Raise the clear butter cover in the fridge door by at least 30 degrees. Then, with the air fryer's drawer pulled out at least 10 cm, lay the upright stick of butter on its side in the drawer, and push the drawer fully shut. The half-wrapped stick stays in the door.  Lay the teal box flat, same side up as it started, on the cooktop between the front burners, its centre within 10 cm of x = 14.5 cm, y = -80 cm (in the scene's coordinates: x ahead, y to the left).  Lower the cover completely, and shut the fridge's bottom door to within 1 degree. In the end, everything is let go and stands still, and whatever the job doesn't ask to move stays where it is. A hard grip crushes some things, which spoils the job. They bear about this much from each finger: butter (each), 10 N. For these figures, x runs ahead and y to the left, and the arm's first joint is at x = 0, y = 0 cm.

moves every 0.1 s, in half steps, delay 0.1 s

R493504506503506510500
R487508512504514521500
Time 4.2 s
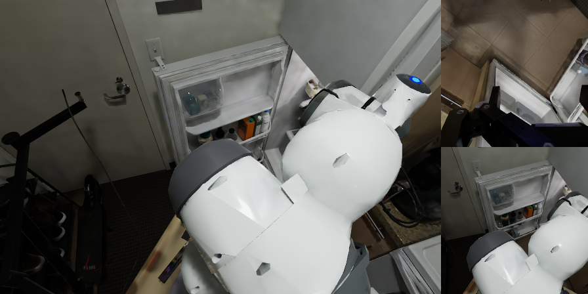C553 R588660349489599502418490557088e510561269

R463522532508526540500
R442534552508536555500
R413550586508544566500
R394564612505548571500
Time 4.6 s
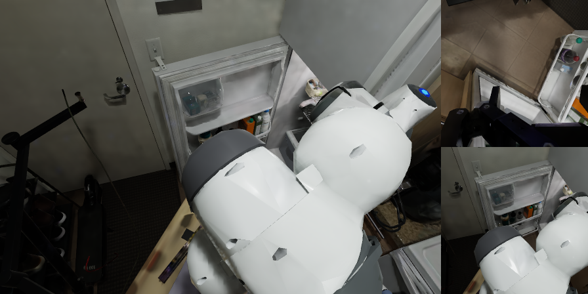C553 R581664353472596510429473565088e514559272

R379574632503550572500
R374578639501550572500
R375580643498552568500
R377582642497552566500
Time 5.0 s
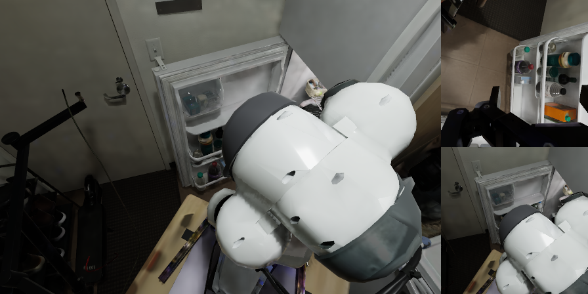C553 R564672369446581522456450575088e524556283

R379580643494554562500
R379580643494554562500
R379580643493554560500
R377582644493552560500
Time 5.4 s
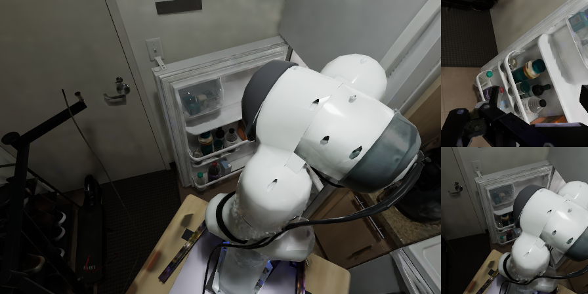C553 R541683393429556542502442582088e533557306

R373580643492552562500
R374580645492552562500
R376584646490552561500
R376588646489552558500
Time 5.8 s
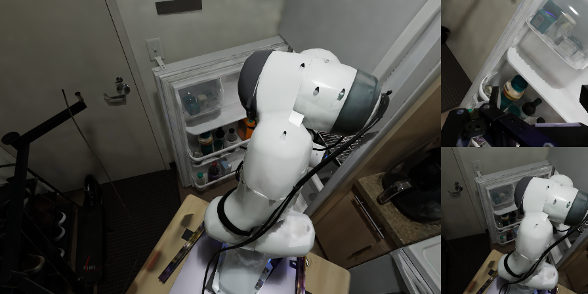C553 R521693413429535561542453577088e533563329

R374594645486552557500
R371594646481552557500
R383584638477550556500
R395574630476548553500
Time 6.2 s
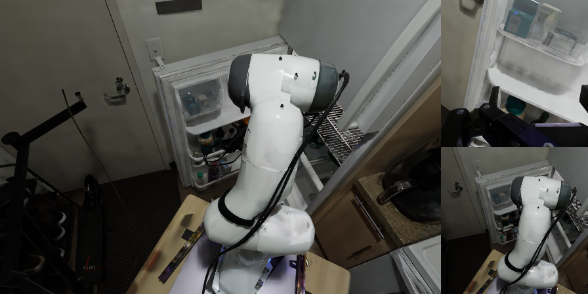C553 R501706432440521577572473564088e530575349

R428552607480540544500
R454536587483534536500
R483522558486522523500
R498512536490514513500
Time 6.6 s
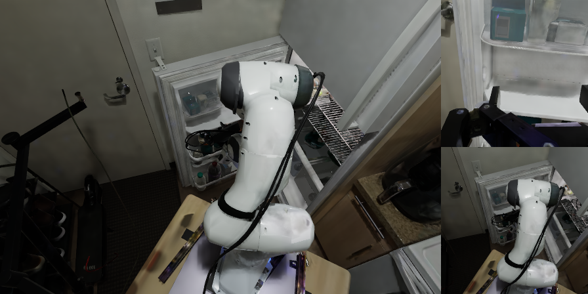C553 R488713445451517585586494551088e525585359

R506506522493508508500
R507502516494506504500
R504502510494506504500
R504502510496506505500
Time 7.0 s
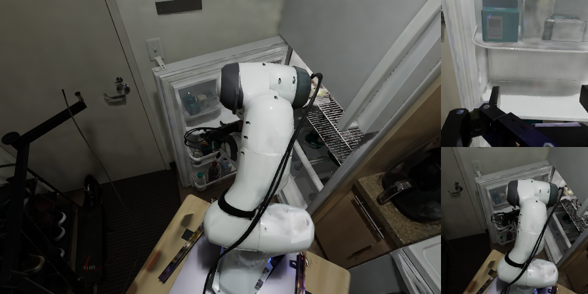C553 R488714448453517587588498548088e525587360

R501500507497504503500
R500500506
hold
hold
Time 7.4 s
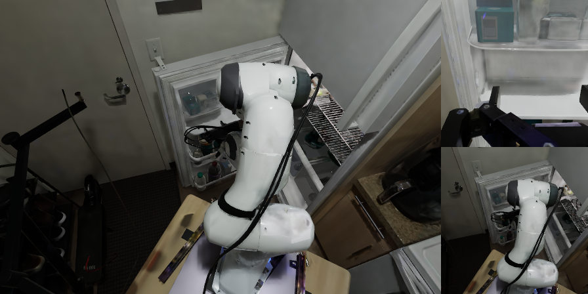C553 R488714449454518587589500546088e525587360

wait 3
R493506517
R485512537
R474518563
R467524581
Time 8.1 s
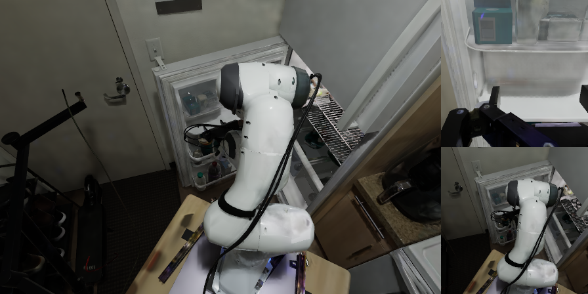C553 R488714451455518587589500546088e525587360

R462522582e502548533
R462518577e502546531
R467514566
R476510559
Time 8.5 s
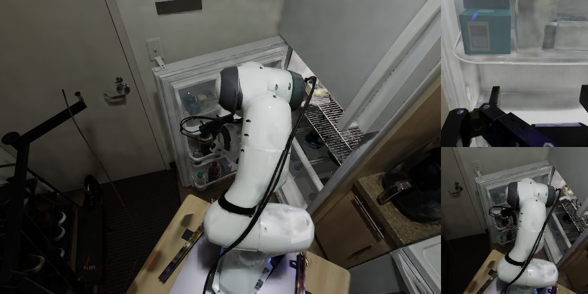C553 R482715462454518587589500546088e524592364

R488508540
R495508524
R501500509
R502488501
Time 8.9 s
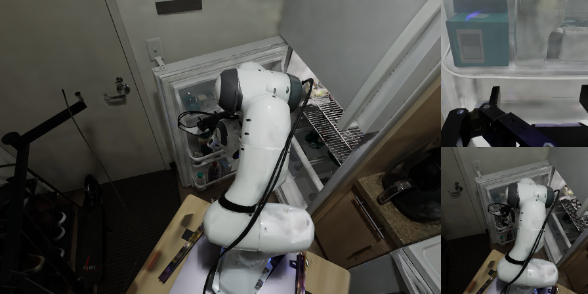C553 R480716468454518587589500546088e524595366

R509476489e521480487
R513462479e524466477
R522442468
R527424455
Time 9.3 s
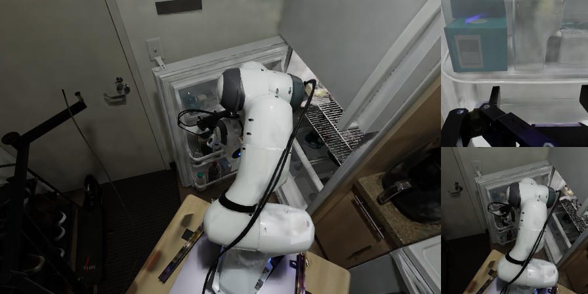C553 R480714468455518588589502545088e525594365

R525400450502496494500
R523380449504494495500
R518362456503494497500
R513354458503494497500
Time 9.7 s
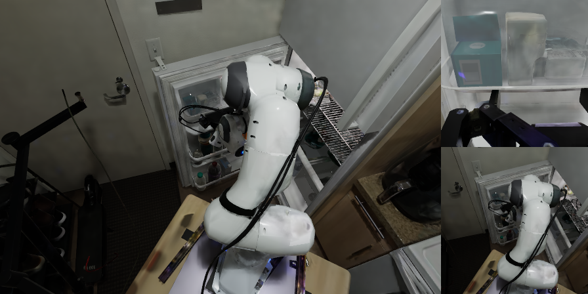C553 R484705465456518588590502544088e527586359

R505352465503494497500
R501356472503492497500
R498374480503494499500
R495390485501494498500
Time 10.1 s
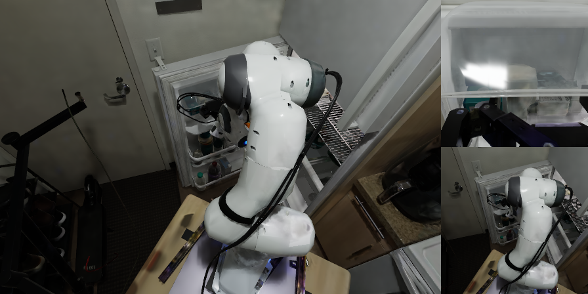C553 R485686464456518588590501544088e526574348

R494414489501494498500
R493430491501494498500
R498456484501492498500
R503476477502492496500
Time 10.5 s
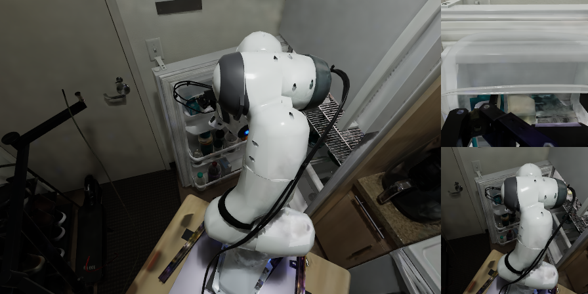C553 R484674465456518588590501544088e524568340

R524508436500494496500
R545534395500494496500
R552556379492494493500
R552566379487496490500
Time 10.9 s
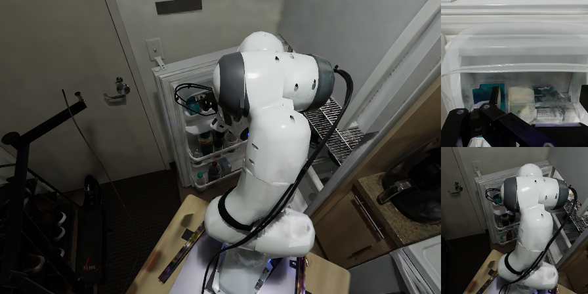C553 R487677459456521588590502544088e524567338

R537554403487496488500
R524540425489494489500
R511518451496492490500
R507504468499492491500
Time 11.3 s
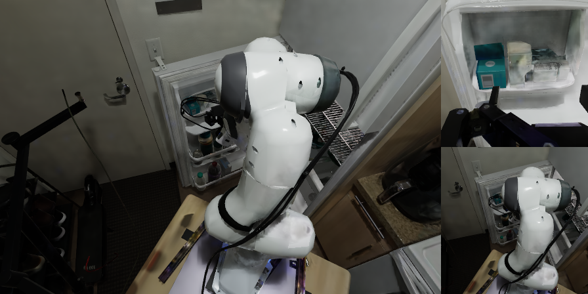C553 R493688447458530586590503543088e525566336

R506494479503494493500
R505490483503494493500
R505488483503494493500
R504488484503494493500
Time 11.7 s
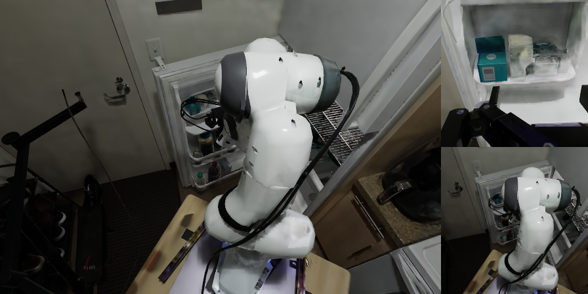C553 R493689445458531585590503543088e525565335

R503488486505494493500
R502492490504496495500
R500496494
hold
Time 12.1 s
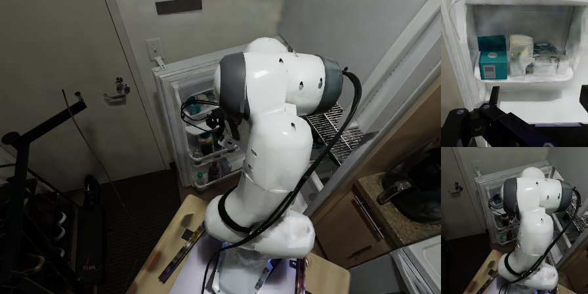C553 R494688444457531585589500545088e524564333

R496500500
R497500503
R497500503
R497502503
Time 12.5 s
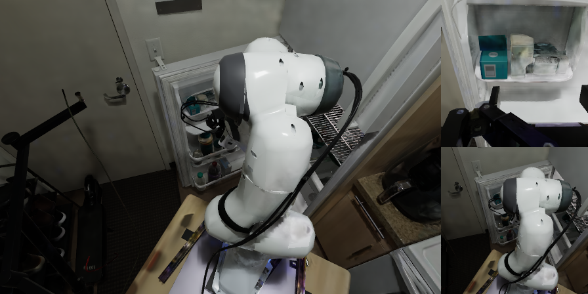C553 R494687443457531585589499546088e524564333

R497502503
R497504501
R497504501
R499504502
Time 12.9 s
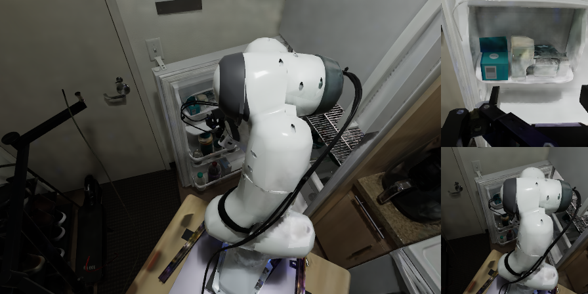C553 R494687443457531585589499546088e524564333

R499504502
R501504503
R501504503
R501504503
R499502502
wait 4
R518500488500494489474
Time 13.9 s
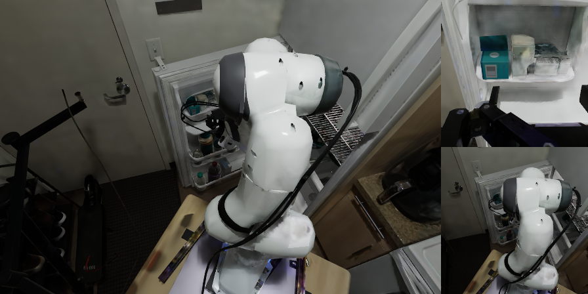C553 R494688443457531585589500546088e524564333

R537500472500490478474
R578498446499484465478
R616494422499480454488
R651486400498478447500
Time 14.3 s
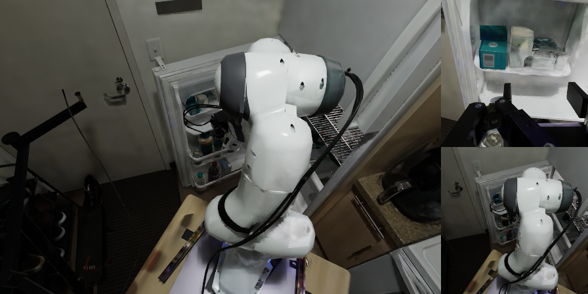C553 R498689440454535582585491551063e525564332

R673478387498478445500
R679476374495480444500
R676478369494480446500
R669484361490480444500
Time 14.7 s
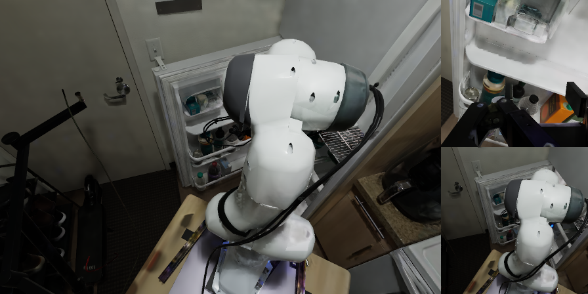C553 R523690427456548575573471562062e528559321

R664488357488480443500
R659492353487480443500
R655494352484478444500
R654496351482478443500
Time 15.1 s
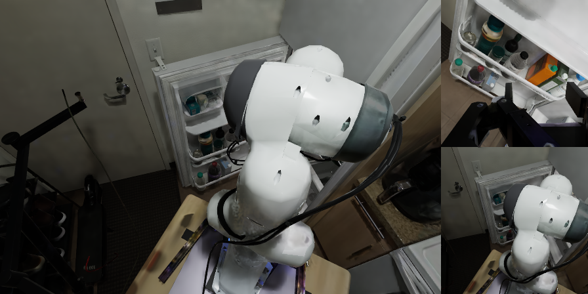C553 R549690408463564567556458572062e528556309

R654496351480478442500
R656496356478478443500
R658496361475478445500
R666496373475478449500
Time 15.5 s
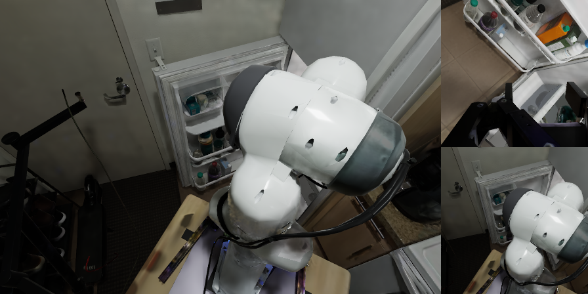C553 R569691390473578556537454581062e526555301

R673494383474480453500
R684492398474482457500
R695490413474482459500
R704494428474482463500
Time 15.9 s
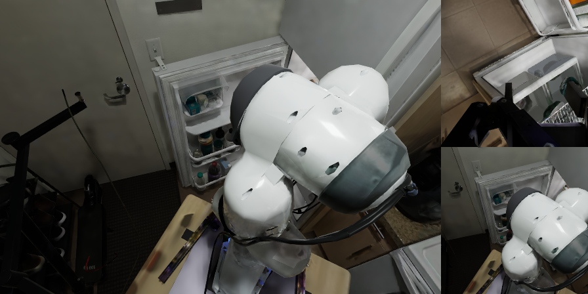C553 R597690370490591541514460591062e528555299

R709500436472482467500
R716504447471482471500
R722506454471482471500
R725506462470480473500
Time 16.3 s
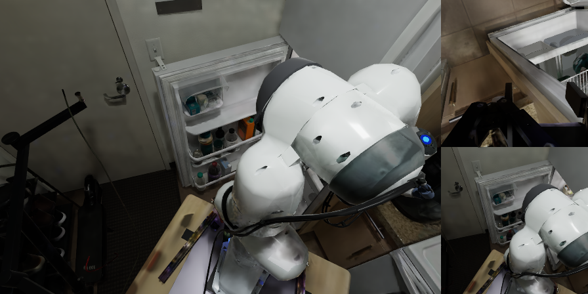C553 R624688360502596528499472596062e537557304

R726506469470480473500
R705508480469480475500
R685512487470478477500
R646514497473482482500
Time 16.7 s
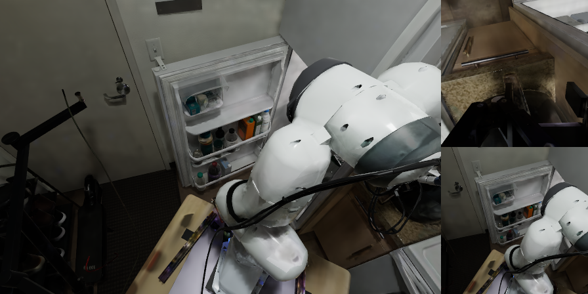C553 R653688354513598515487487598062e550562312

R616512502477484486500
R576506505485490490500
R545502505491494494500
R524496505495498496500
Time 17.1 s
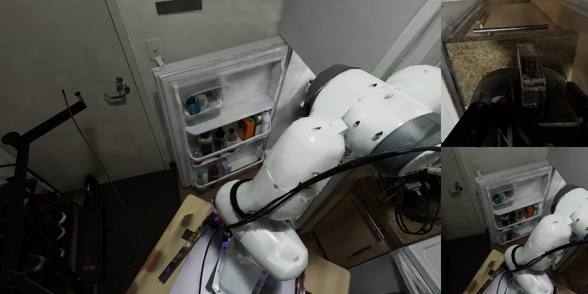C553 R668691354519598506479498598062e559568318

R516492502
R512490503
R510492502
R508494501
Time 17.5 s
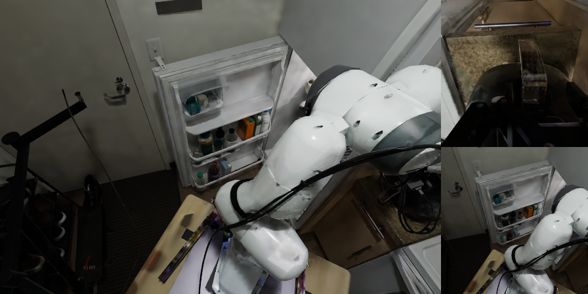C553 R670691354520598505478500597062e560568319

R504496502
hold
hold
hold
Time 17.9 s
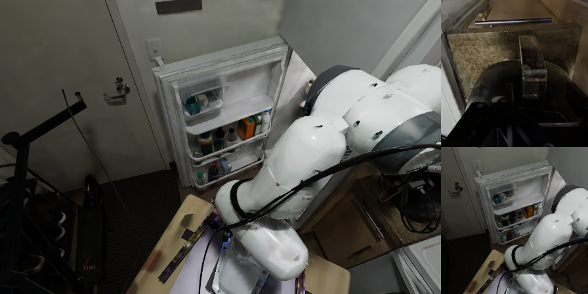C553 R671690354521598504478500598062e560568319

hold
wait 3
R512518503
R524534505
R532554507
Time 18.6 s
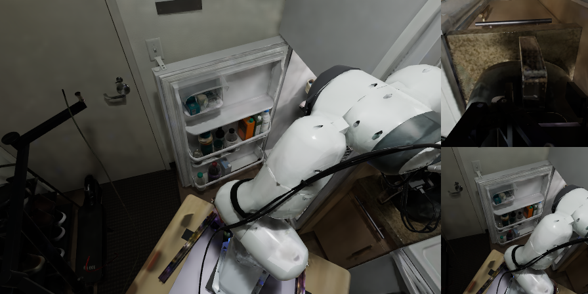C553 R671690354520598504478501598062e561569320

R540570508
R536568508
R529564508
R522542509507498499500
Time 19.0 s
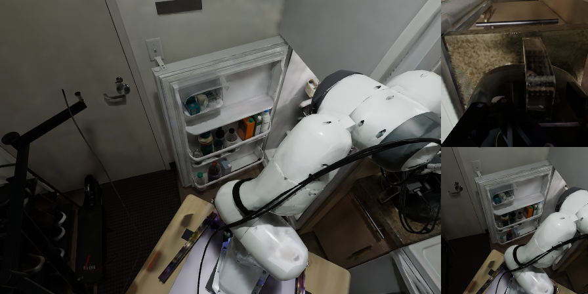C553 R674699354519598501479503598062e566574324

R516522509507498499500
R511506509509498499500
R510498508510496497500
R505498509509496499460
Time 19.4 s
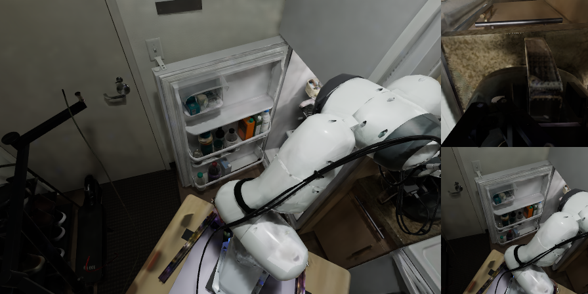C553 R676703354519598500479504598062e569577325

R503498508509496499460
R504500506507496499460
R503498503505498498460
R500500500503498499461
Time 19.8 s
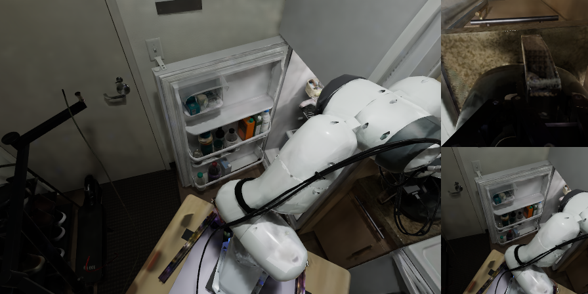C553 R676703355519598504479500598036e569577325

R501500498501500498468
R499500497501500498468
R501500498501500498468
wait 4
R487500495
R473502491
R448502485
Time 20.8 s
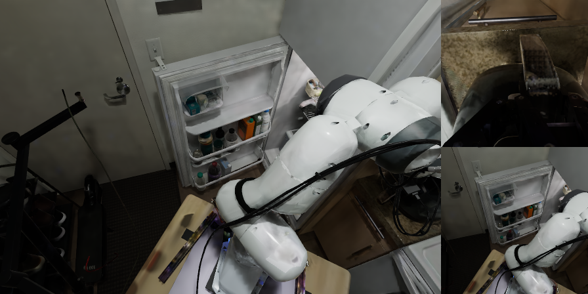C553 R676703356519598505478500598033e569576324

R420502480
R382502471
R353502464
R333500460
